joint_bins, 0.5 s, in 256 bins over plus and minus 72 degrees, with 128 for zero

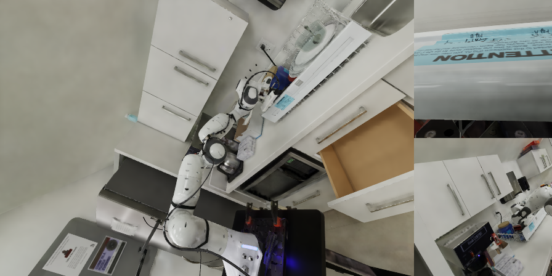R joints -9 78 -5 -36 -5 123 -12, 815 -180 25, 11 -17 -98, -4 98 -17, 39. Camera -19 -764 544, 50 85 -16, 30 -34 -89

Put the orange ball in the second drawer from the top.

130 101 129 102 127 128 129 112
